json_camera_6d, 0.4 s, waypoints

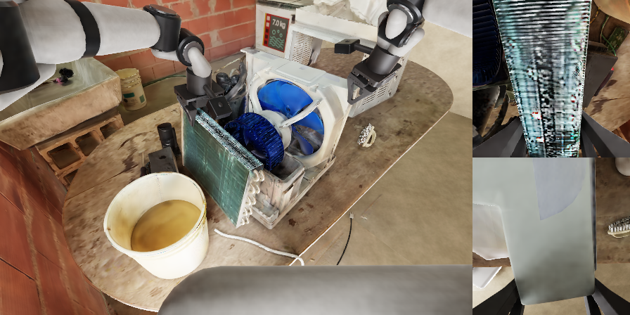R 312 -158 600, -7 52 85, 77 -51 38, 48. L -97 -99 611, -11 69 71, -81 35 -47, 42. Base. Camera 612, -2 -70 -71
{"right": {"position": [0.312, -0.158, 0.600], "rotation": [-0.629, -0.683, 0.372, 0.775, -0.509, 0.376], "gripper": 0.048}, "left": {"position": [-0.097, -0.099, 0.611], "rotation": [0.571, 0.633, -0.524, -0.813, 0.348, -0.466], "gripper": 0.042}, "base": [0.000, 0.000, 0.000]}

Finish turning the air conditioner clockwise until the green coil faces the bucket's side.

{"right": {"position": [0.317, -0.144, 0.597], "rotation": [-0.611, -0.674, 0.415, 0.789, -0.476, 0.389], "gripper": 0.007}, "left": {"position": [-0.085, -0.125, 0.605], "rotation": [0.572, 0.649, -0.501, -0.816, 0.392, -0.424], "gripper": 0.000}, "base": [0.000, 0.007, -0.013]}
